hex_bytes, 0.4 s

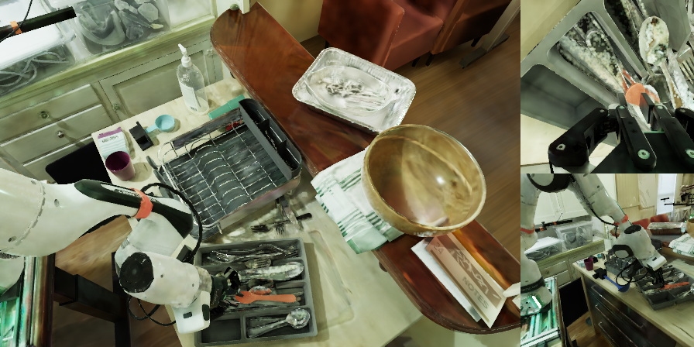R -59 892 153, 45 89 3, 51 -29 81, 21. Camera 960, 0 86 50, 100 -1 0

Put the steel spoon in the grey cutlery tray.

7AF8405E58008027FCC18
